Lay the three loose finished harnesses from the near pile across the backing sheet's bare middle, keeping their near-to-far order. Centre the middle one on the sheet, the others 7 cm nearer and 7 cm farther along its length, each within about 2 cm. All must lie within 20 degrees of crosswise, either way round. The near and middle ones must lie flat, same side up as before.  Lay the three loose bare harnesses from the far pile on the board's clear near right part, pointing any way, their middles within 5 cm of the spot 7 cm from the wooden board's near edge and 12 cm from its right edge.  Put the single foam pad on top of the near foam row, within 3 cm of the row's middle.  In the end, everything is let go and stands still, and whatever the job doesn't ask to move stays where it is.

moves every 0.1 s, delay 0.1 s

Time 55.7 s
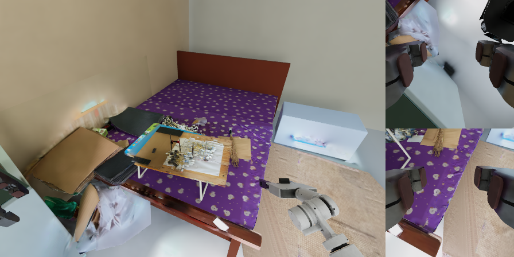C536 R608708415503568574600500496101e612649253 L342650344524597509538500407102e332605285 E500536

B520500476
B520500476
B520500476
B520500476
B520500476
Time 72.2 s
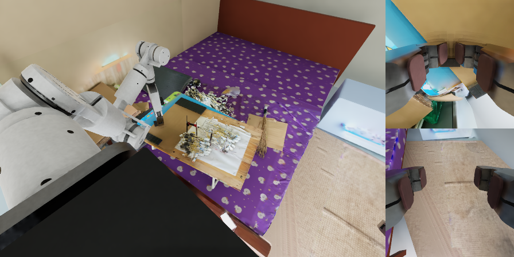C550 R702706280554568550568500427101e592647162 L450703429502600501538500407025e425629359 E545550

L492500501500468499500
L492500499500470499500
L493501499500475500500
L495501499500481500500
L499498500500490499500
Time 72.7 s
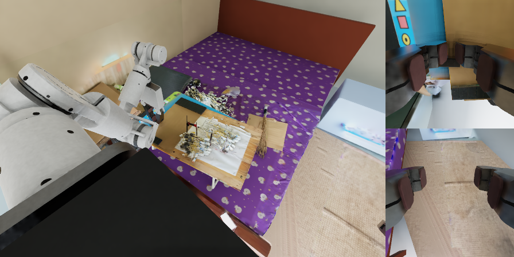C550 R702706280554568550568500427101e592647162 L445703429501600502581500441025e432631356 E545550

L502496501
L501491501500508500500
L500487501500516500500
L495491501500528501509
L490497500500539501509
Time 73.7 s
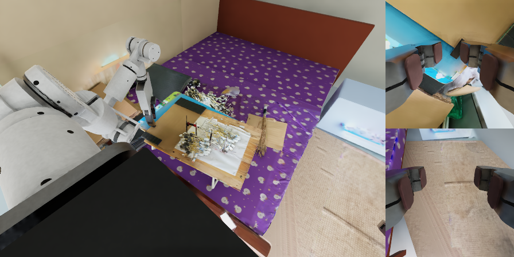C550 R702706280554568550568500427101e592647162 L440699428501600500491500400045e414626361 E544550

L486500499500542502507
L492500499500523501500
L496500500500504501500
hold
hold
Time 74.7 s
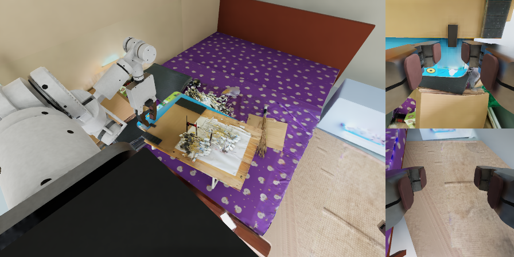C550 R702706280554568550568500427101e592647162 L435699427499600499446499416049e403622363 E544550

hold
hold
hold
hold
hold
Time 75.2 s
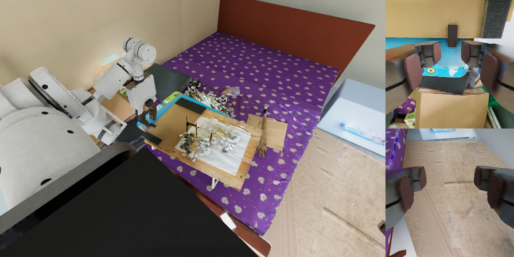C550 R702706280554568550568500427101e592647162 L435699427499600499446499416050e403622363 E544550

hold
hold
hold
hold
hold
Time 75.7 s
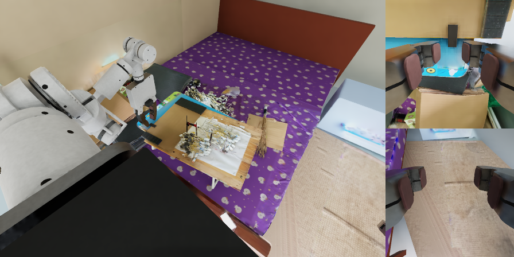C550 R702706280554568550568500427101e592647162 L435699427499600499446499416051e403622363 E544550

hold
hold
hold
hold
hold
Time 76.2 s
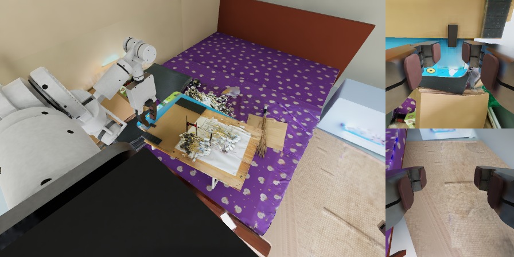C550 R702706280554568550568500427101e592647162 L435699427499600499446499416051e403622363 E544550

hold
hold
hold
hold
hold
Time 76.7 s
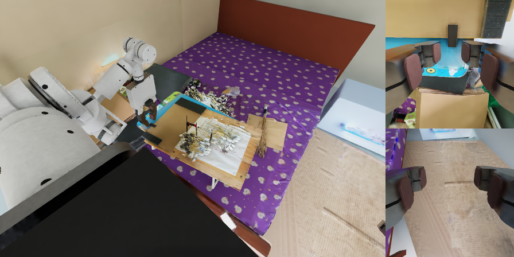C550 R702706280554568550568500427101e592647162 L435699427499600499446499416050e403622363 E544550

hold
hold
hold
hold
hold
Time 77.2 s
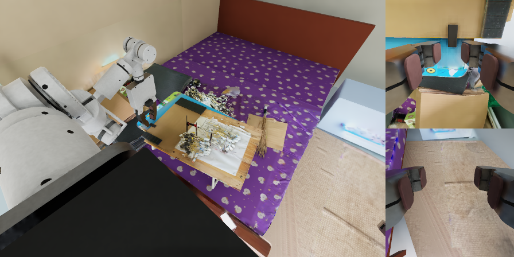C550 R702706280554568550568500427101e592647162 L435699427499600499446499416050e403622363 E544550

hold
hold
hold
hold
hold
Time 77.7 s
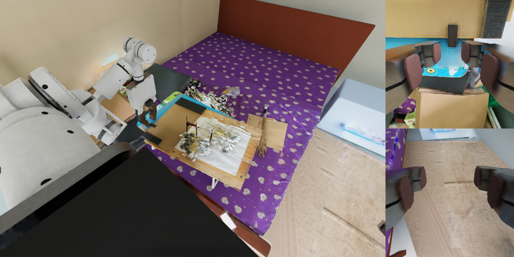C550 R702706280554568550568500427101e592647162 L435699427499600499446499416051e403622363 E544550

hold
hold
hold
hold
hold
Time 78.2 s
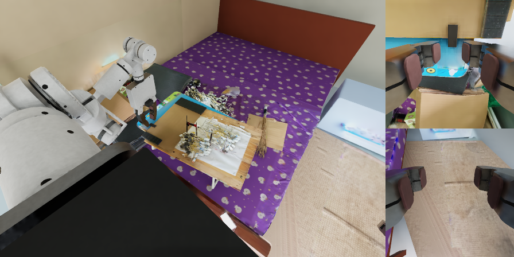C550 R702706280554568550568500427101e592647162 L435699427499600499446499416051e403622363 E545550

hold
hold
hold
hold
hold
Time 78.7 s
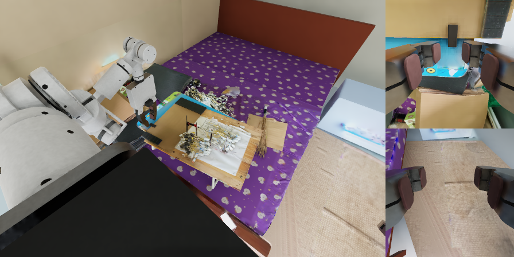C550 R702706280554568550568500427101e592647162 L435699427499600499446499416050e403622363 E545550

hold
hold
hold
hold
hold
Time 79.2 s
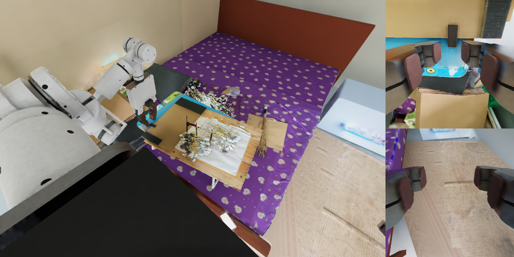C550 R702706280554568550568500427101e592647162 L435699427499600499446499416049e403622363 E545550

hold
hold
hold
hold
hold
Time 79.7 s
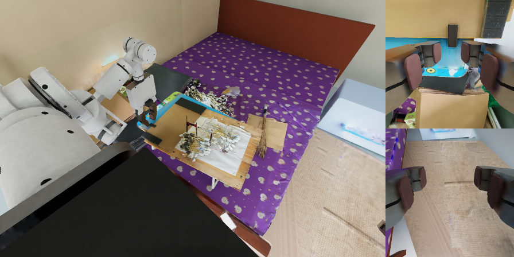C550 R702706280554568550568500427101e592647162 L435699427499600499446499416050e403622363 E545550

hold
hold
hold
hold
hold
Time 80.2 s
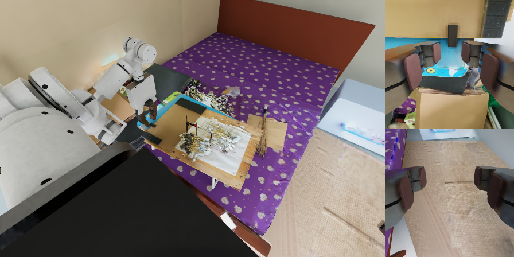C550 R702706280554568550568500427101e592647162 L435699427499600499446499416051e403622363 E545550

hold
hold
hold
hold
L499506499501499499500
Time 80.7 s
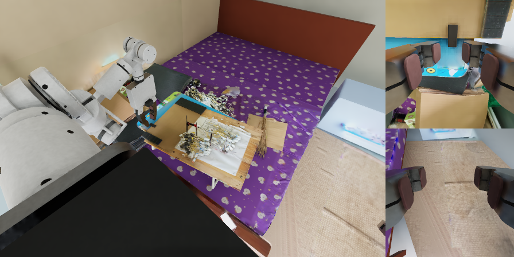C550 R702706280554568550568500427101e592647162 L435699427499600499446499416051e403622362 E545550

L498513499
L498514499500500500493
L499514499500501500494
L500510499500500500496
L501505498499500500494
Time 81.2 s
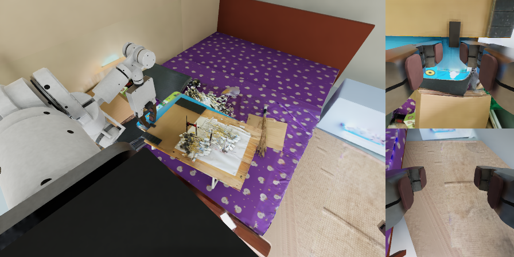C550 R702706280554568550568500427101e592647162 L435704428500600501447501415040e401624360 E545550

L501502499500500500491
L500501500500500500493
L501501500500500500496
Le506504498
Le506504498
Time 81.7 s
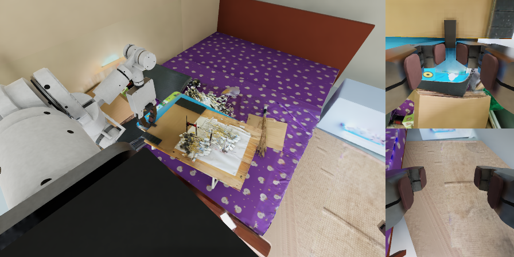C550 R702706280554568550568500427101e592647162 L435706427500600501447500415022e402625360 E545550

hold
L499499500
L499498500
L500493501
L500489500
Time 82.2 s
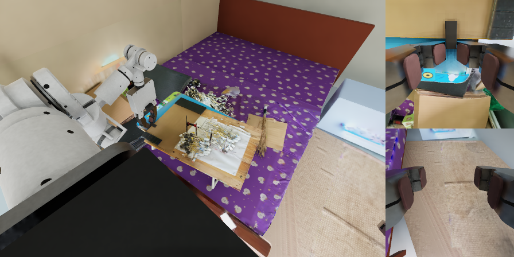C550 R702706280554568550568500427101e592647162 L435705427500600500447500415021e403625359 E545550

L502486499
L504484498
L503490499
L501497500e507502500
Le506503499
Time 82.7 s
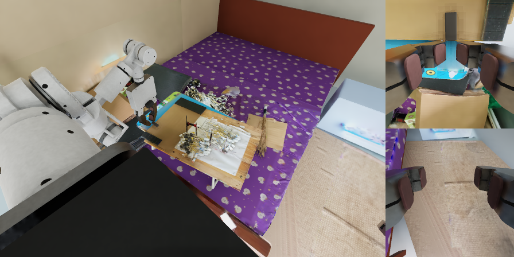C550 R702706280554568550568500427101e592647162 L436699427500600501447500415021e404624361 E545550

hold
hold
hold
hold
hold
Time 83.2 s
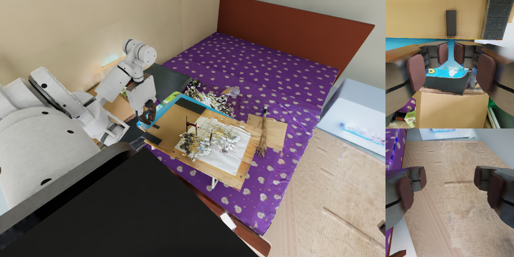C550 R702706280554568550568500427101e592647162 L436699427500600501447501415021e405625361 E545550

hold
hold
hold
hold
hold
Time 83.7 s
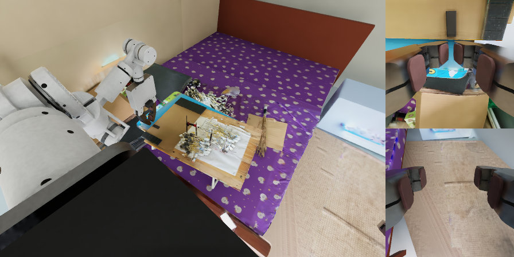C550 R702706280554568550568500427101e592647162 L436699427500600501447501415021e405625361 E545550

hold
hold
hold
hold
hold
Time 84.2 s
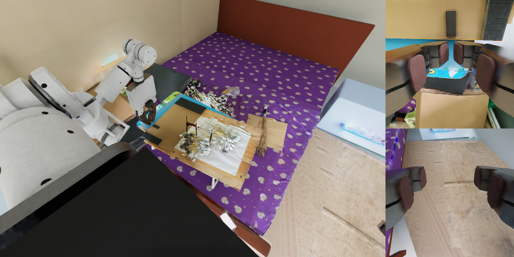C550 R702706280554568550568500427101e592647162 L436699427500600501447501415021e405625361 E545550

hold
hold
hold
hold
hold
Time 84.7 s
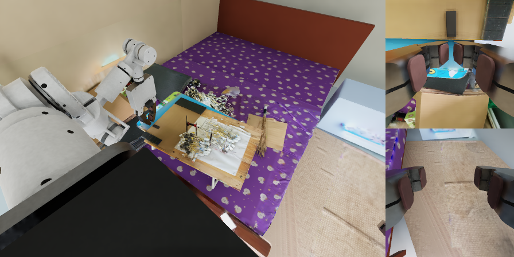C550 R702706280554568550568500427101e592647162 L436699427500600501447501415021e405625361 E545550

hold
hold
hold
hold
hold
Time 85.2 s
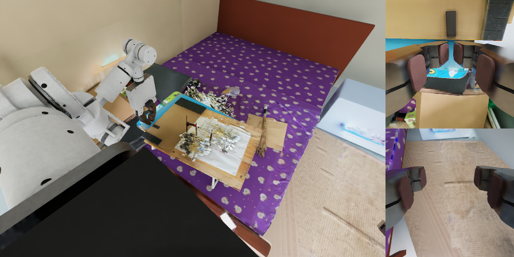C550 R702706280554568550568500427101e592647162 L436699427500600501447501415021e405625361 E545550

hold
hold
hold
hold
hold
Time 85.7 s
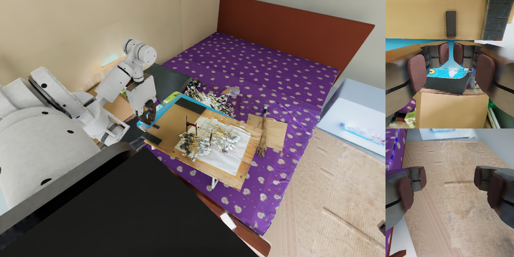C550 R702706280554568550568500427101e592647162 L436699427500600501447501415021e405625361 E545550

hold
hold
hold
hold
hold
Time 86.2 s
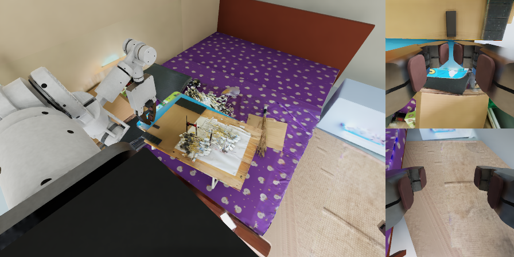C550 R702706280554568550568500427101e592647162 L436699427500600501447501415021e405625361 E545550

hold
hold
hold
hold
hold
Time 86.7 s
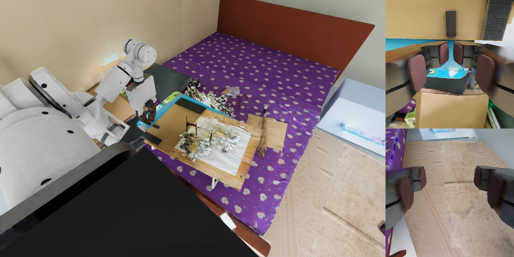C550 R702706280554568550568500427101e592647162 L436699427500600501447501415021e405625361 E545550

hold
hold
hold
hold
hold
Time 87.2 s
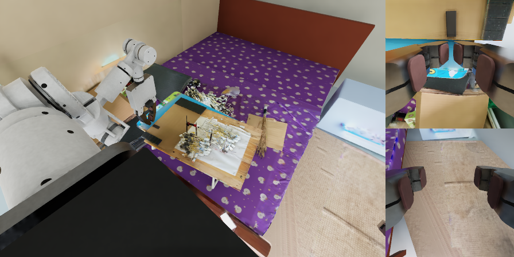C550 R702706280554568550568500427101e592647162 L436699427500600501447501415021e405625361 E545550

hold
hold
hold
hold
hold
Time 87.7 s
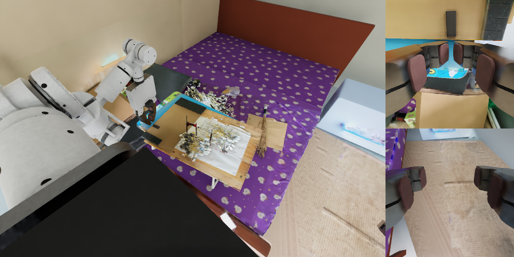C550 R702706280554568550568500427101e592647162 L436699427500600501447501415021e405625361 E545550

hold
hold
hold
hold
hold
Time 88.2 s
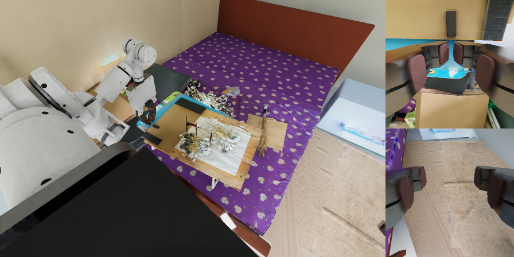C550 R702706280554568550568500427101e592647162 L436699427500600501447501415021e405625361 E545550

hold
hold
hold
hold
hold
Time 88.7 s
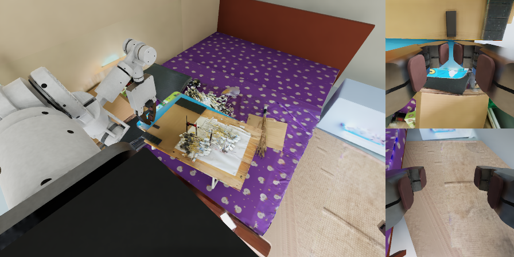C550 R702706280554568550568500427101e592647162 L436699427500600501447501415021e405625361 E545550

hold
hold
hold
hold
hold
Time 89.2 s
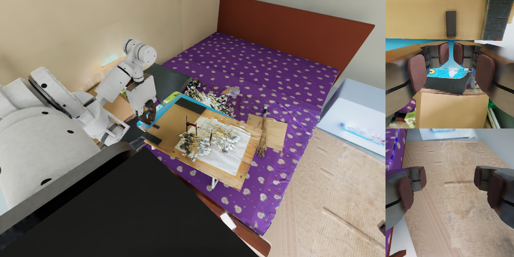C550 R702706280554568550568500427101e592647162 L436699427500600501447501415021e405625361 E545550

hold
hold
hold
hold
hold
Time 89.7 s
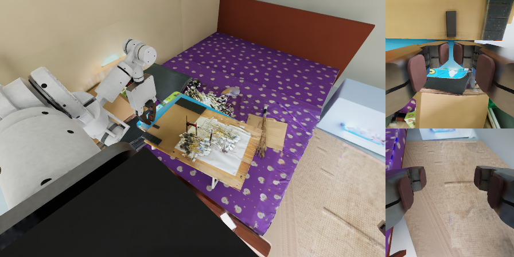C550 R702706280554568550568500427101e592647162 L436699427500600501447501415021e405625361 E545550

hold
hold
hold
hold
hold
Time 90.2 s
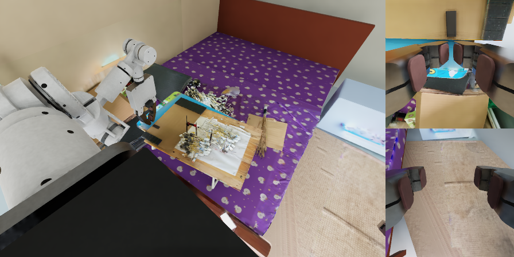C550 R702706280554568550568500427101e592647162 L436699427500600501447501415021e405625361 E545550

hold
hold
hold
hold
L511500494499500499500
L522500487
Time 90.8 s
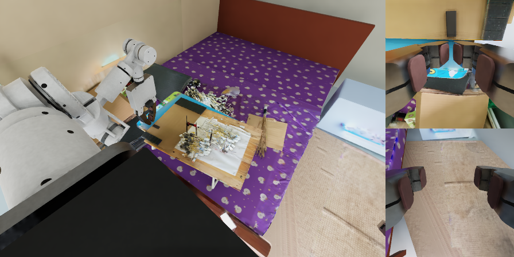C550 R702706280554568550568500427101e592647162 L436699426500600501447500415020e406625360 E545550

L531500481499501499500
L536500478499501498500
L532502481
L525504485499500499500
L514508491e514508493
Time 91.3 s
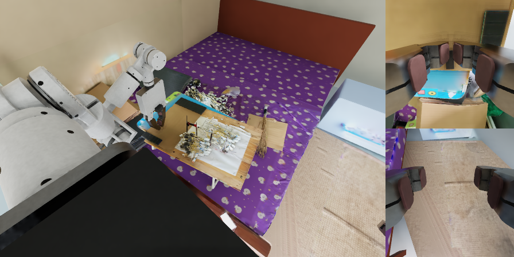C550 R702706280554568550568500427101e592647162 L452700417502600499446500416020e413629358 E545550

L504512498e508507492
L499508501
L496502503
L493500504
L491500505
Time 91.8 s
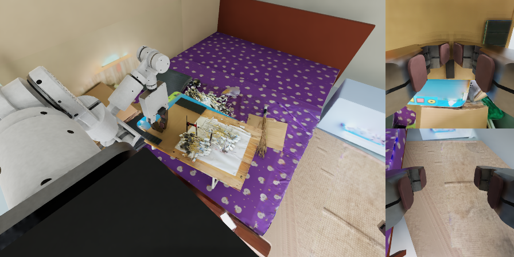C550 R702706280554568550568500427101e592647162 L454703416503600498446500416021e416631356 E545550

L490500506
L491500506e503500500
L493500504e505501499
L496499503
L497500502
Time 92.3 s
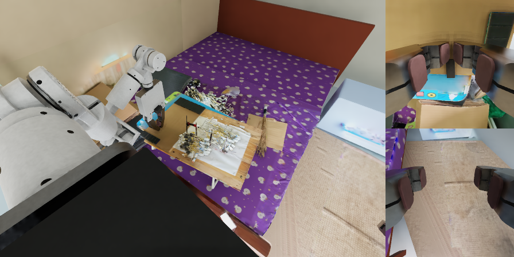C550 R702706280554568550568500427101e592647162 L449703419503600498446500416021e415631356 E545550

L498500501
L500498500
L501496499
L501491500e510501501
L500487501e511499502
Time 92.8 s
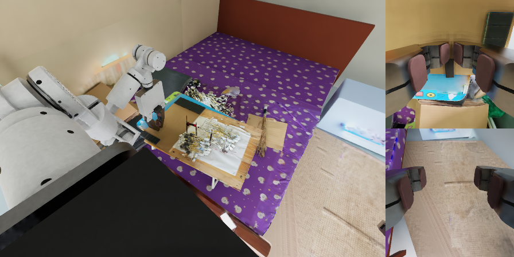C550 R702706280554568550568500427101e592647162 L448702419502600498446499416021e415630357 E545550

L489491509501500500517
L474496518501500501517
L468498520501500502517
L467498521501499502512
L481499511
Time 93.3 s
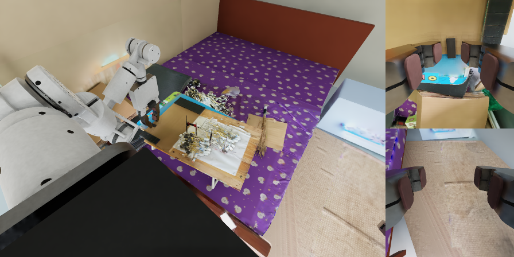C550 R702706280554568550568500427101e592647162 L439698425501600499446500416049e413628360 E545550

L494499503
hold
hold
hold
hold
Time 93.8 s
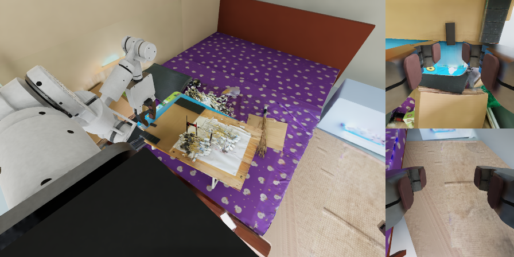C550 R702706280554568550568500427101e592647162 L435698428500600500447500415051e411626361 E545550

hold
hold
hold
hold
hold
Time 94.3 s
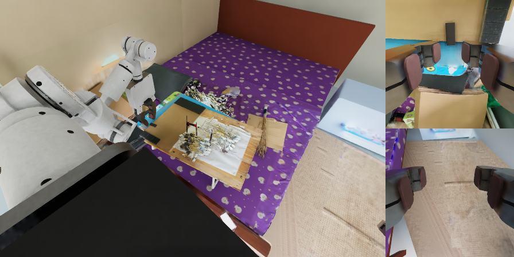C550 R702706280554568550568500427101e592647162 L435698428500600500447500415050e411626361 E545550

hold
hold
hold
hold
hold
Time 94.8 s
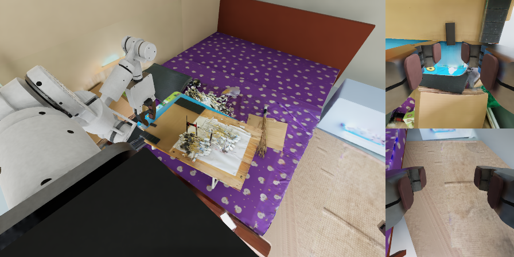C550 R702706280554568550568500427101e592647162 L435698428500600500447500415050e411626361 E545550

hold
hold
hold
hold
hold
